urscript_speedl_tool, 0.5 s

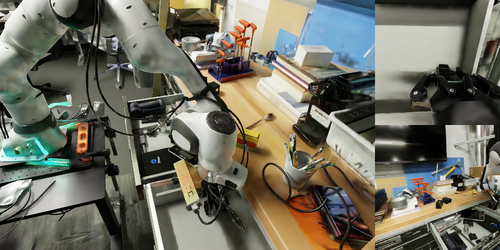R 69 641 395, -2 100 2, -30 -2 96, 55. Camera 859, 0 63 78, 100 0 0

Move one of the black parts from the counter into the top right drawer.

speedl(in_tool([0.000, 0.000, 0.000, -0.01, 0.00, 0.00]), a=5)
rq_move(210)
